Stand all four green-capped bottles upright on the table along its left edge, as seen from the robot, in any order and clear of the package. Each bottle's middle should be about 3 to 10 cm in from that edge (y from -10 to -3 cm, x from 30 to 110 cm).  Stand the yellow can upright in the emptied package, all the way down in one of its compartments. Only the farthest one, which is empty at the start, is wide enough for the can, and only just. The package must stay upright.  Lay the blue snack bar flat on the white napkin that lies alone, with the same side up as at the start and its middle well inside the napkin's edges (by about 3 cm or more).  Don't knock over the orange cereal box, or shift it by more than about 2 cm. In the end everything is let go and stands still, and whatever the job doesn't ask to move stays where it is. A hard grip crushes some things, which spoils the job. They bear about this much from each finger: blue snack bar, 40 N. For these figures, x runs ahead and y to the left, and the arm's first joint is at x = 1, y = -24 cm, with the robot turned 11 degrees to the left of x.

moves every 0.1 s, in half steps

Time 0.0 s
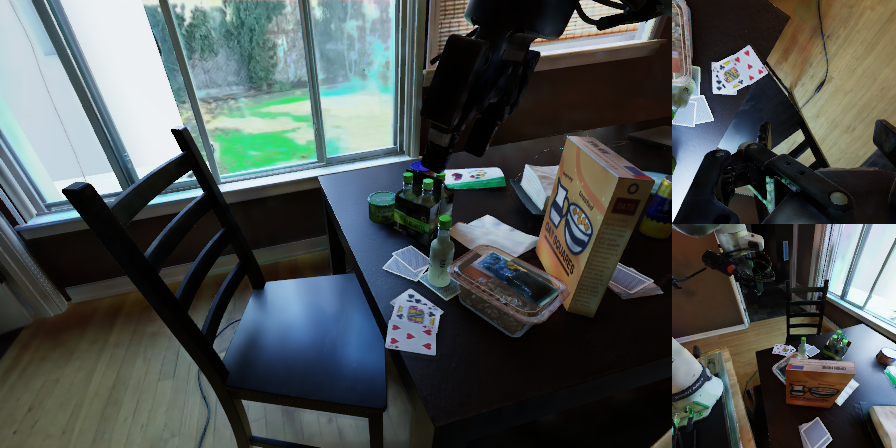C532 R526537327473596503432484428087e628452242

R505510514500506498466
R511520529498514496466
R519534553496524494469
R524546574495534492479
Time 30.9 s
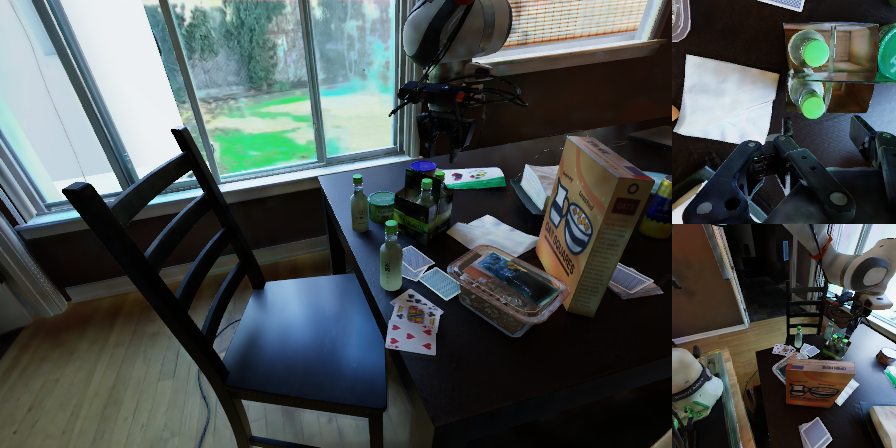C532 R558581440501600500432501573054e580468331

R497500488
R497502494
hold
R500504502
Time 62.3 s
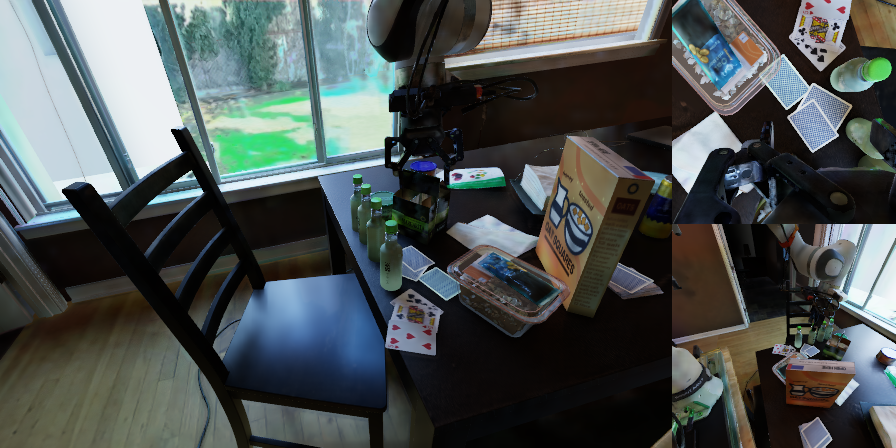C532 R539579396505596474400506506083e578457317

R576496449484450499500
R580496453486448499500
R582498455486448497500
R581502457488448497500
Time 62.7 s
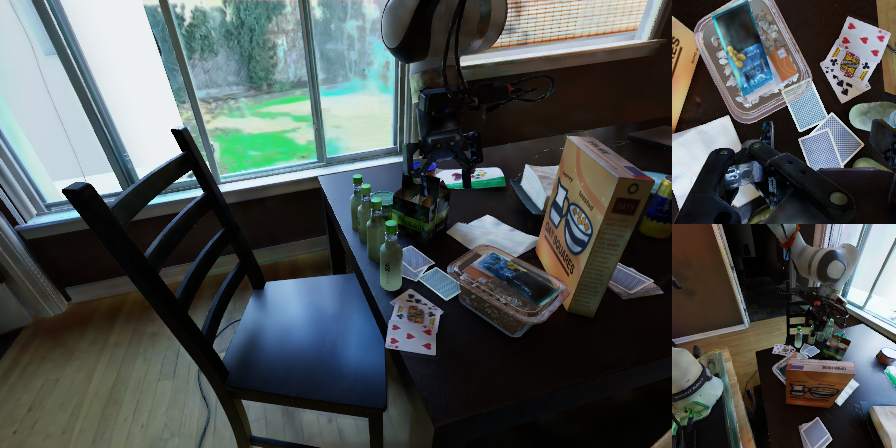C532 R548579390509593466402503480083e581456317

R579504457488448497500
R575512460488446497500
R573516460488446497500
R573528460492460497500
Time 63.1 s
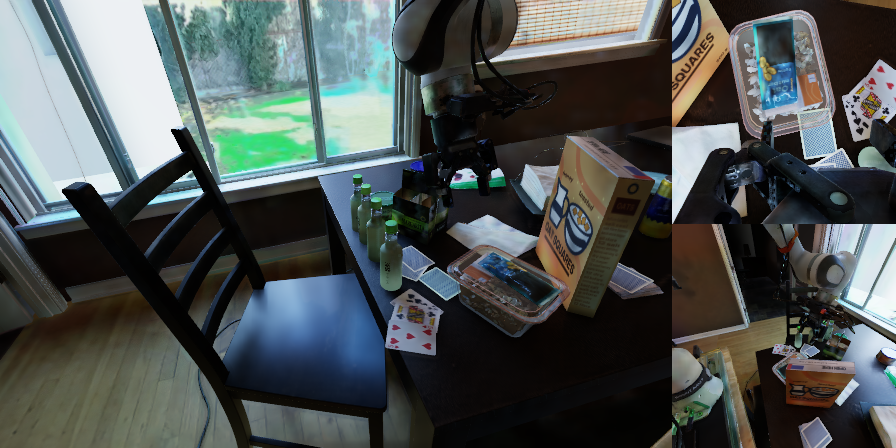C532 R557582384517590461410498456083e582455317

R571536458496474494500
R558528471501484494500
R550532478506490496500
R543532486510494497500
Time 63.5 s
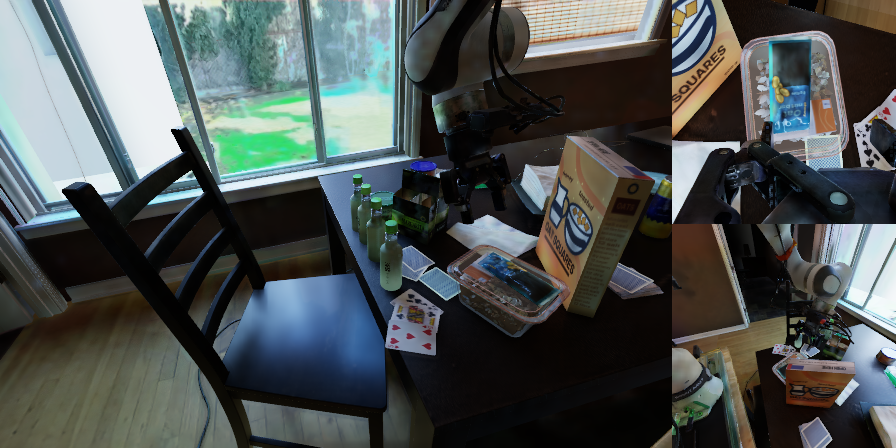C532 R563588378520588458413496450083e583455317

R539534487510496497500
R537530489512496495500
R534526493510496495500
R530520497510496495500
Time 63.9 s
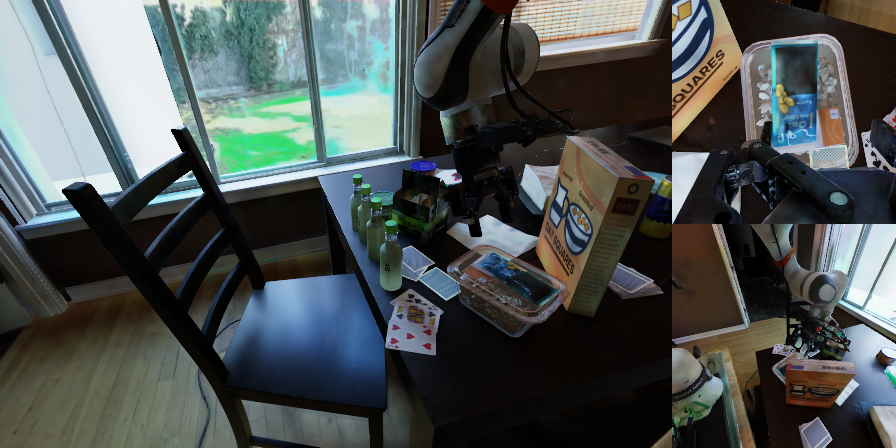C532 R566593375520588458413496450083e583455317

R526518502510496495500
R526518504512496495500
R527518506510496495500
R526520504510496495500
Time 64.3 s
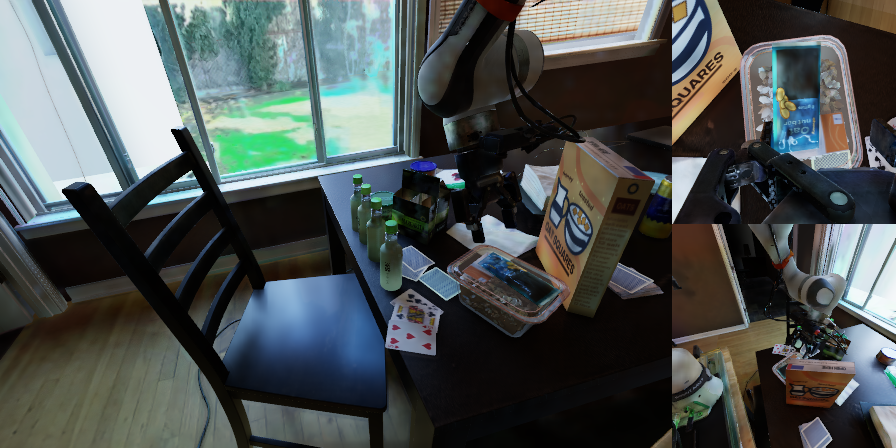C532 R567595374520589458414496450083e583455317

R525518506510496495500
R523514510510496495500
R521510512510496495500
R519508514510496495500
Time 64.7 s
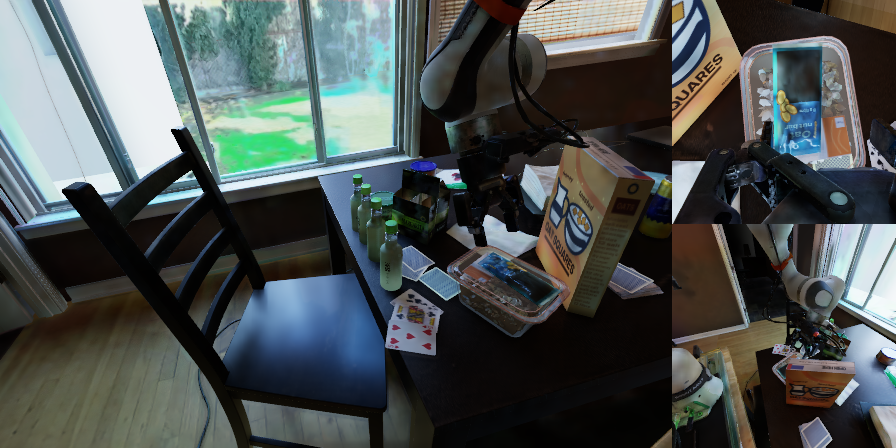C532 R568596373520589458414496450083e584455317

R519506514510496495500
R519506514510496495500
R517504509508498495500
R510502505
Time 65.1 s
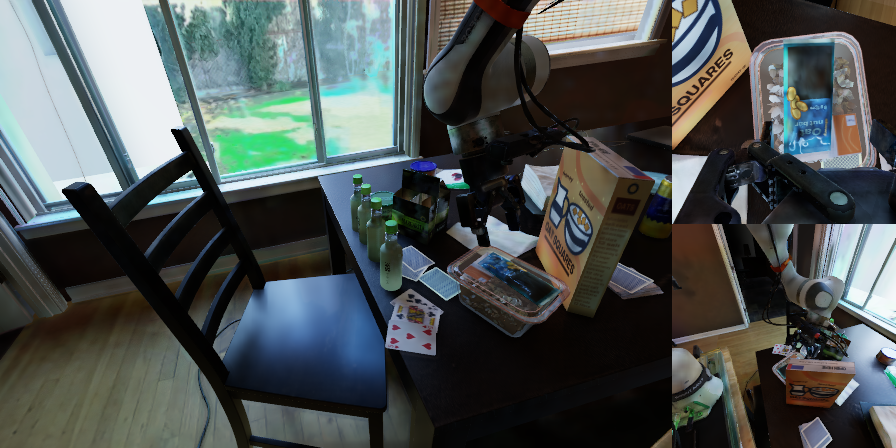C532 R570597375522590462415499448083e584455317

hold
R498496500
R496494498
R496494498
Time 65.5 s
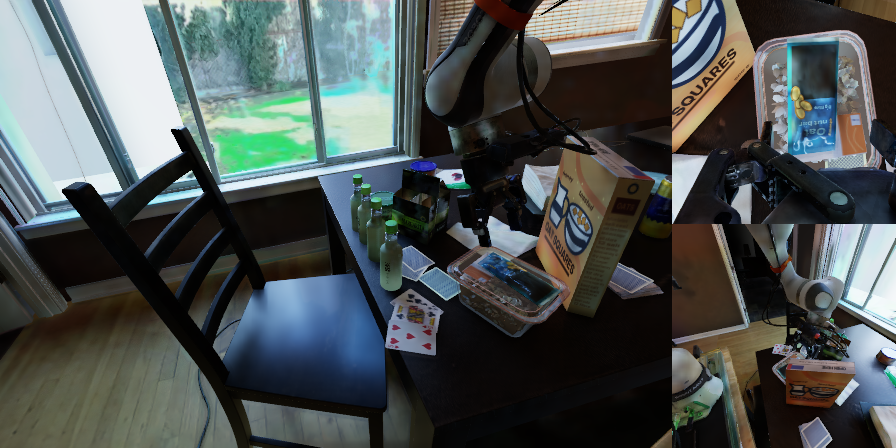C532 R571597375523590462414500448083e584455317

R496496496
R498496496
R500498496
hold
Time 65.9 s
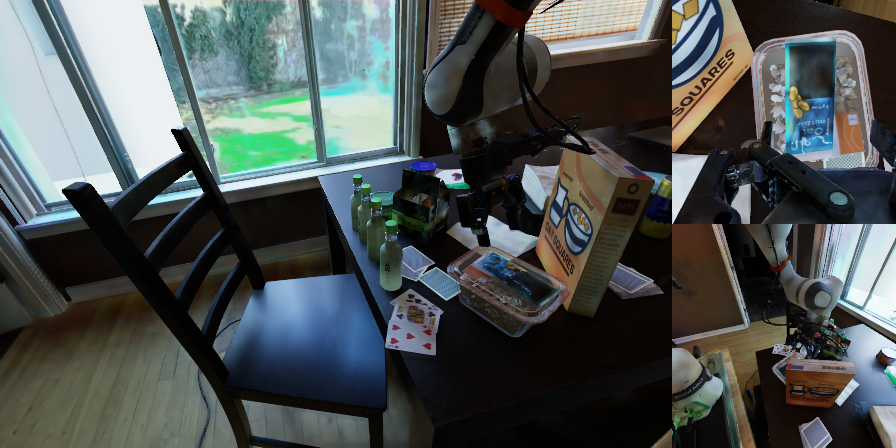C532 R570597375523590463414500449083e584455317

hold
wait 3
R502514502492498497495
R502528500485498493495
R504544500483498491500
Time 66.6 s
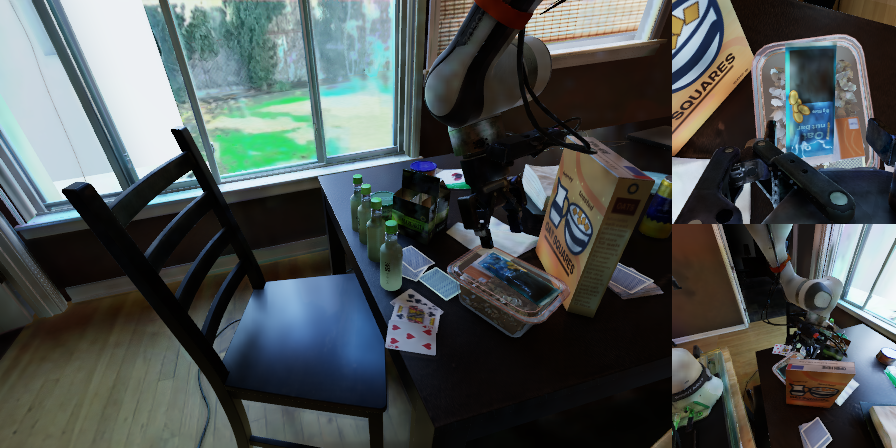C532 R571597373524589461414500448078e583455317

R502554502483498491500
R503556508485498491500
R501550508487498493500
R501542508490498495500
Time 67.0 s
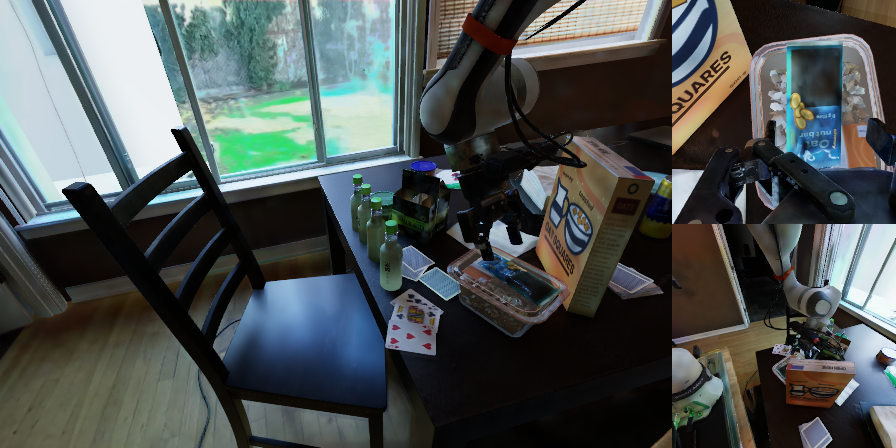C532 R572604372526586457415500448078e581459322

R499534508492500497500
R499530508494500497500
R499522510
R497524510
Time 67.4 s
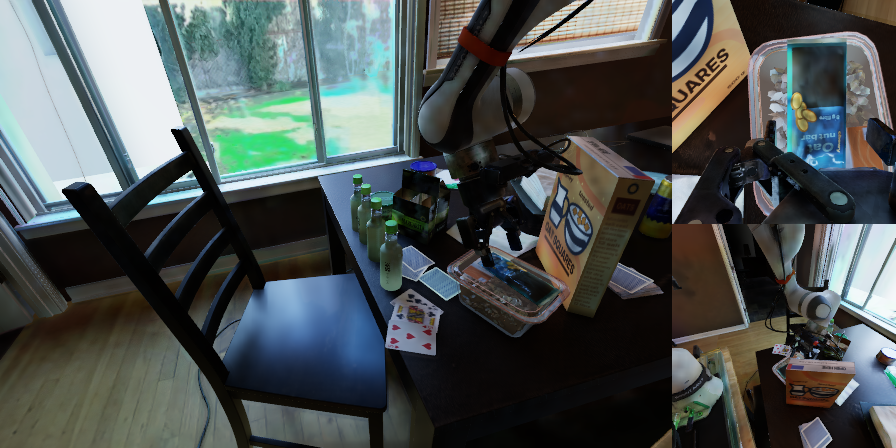C532 R572607372527585456415500448078e580461324

R497526510
R495526512
R495524512
R495522514
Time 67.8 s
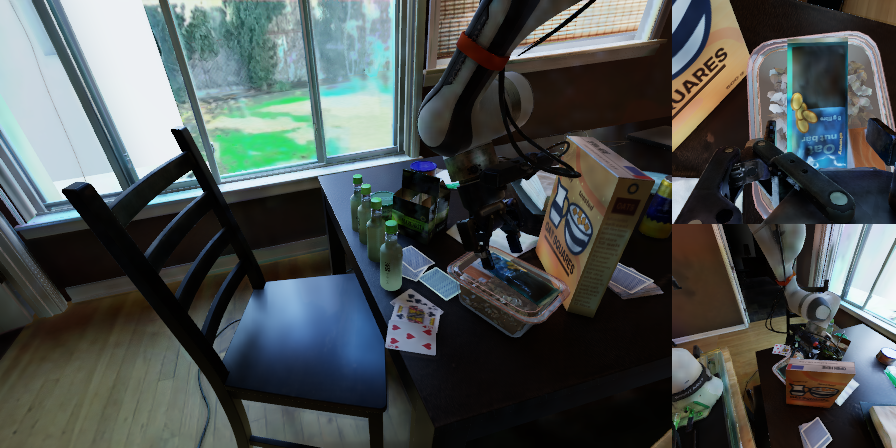C532 R572608372528585455415500447078e580462325

R495520514
R495518514
R495516514
R495516514
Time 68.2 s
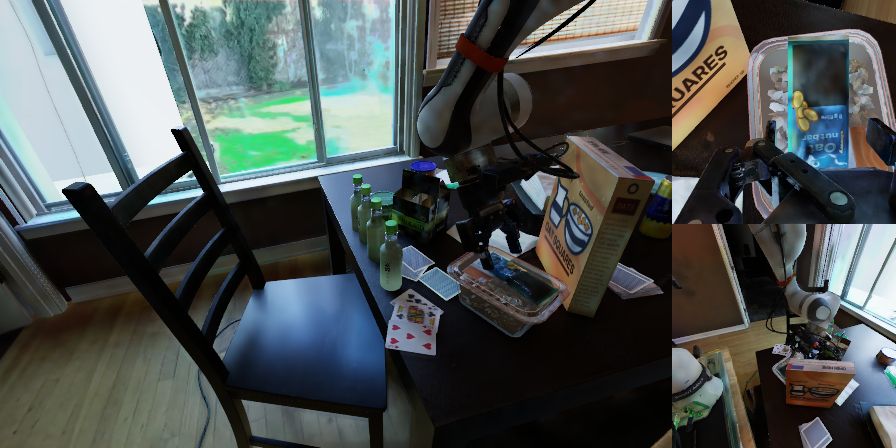C532 R572608372528585455415500447078e580463326

R495516512
R497512506
R498506502
hold
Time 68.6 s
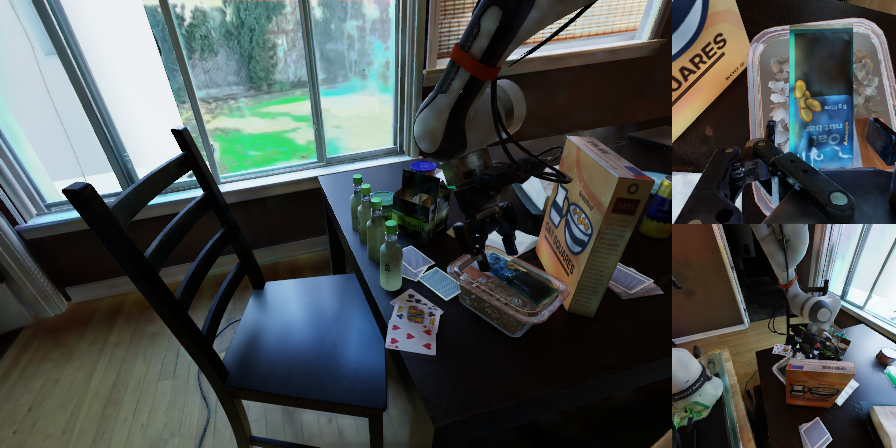C532 R572611374528585455415500447078e579465328

R500496498
R500492498
R500492496
R502494496
R501494494
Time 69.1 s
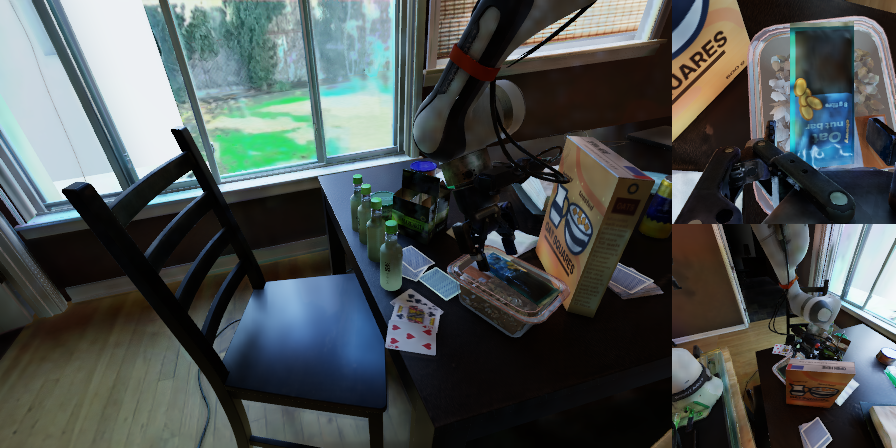C532 R572611374528585455415500447078e579465328

R502494496
R500494496
R500494496
R500494498
R500496498
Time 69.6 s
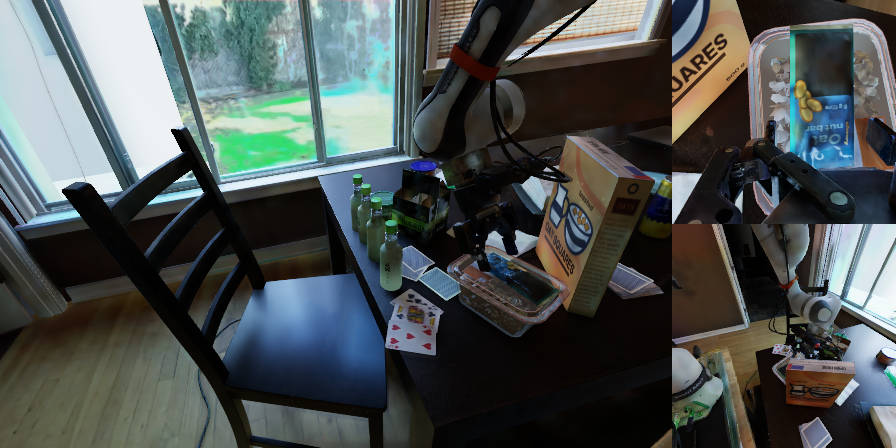C532 R572610374528584454415500447078e579465328

R500496498
hold
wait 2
R500502496
R500502496
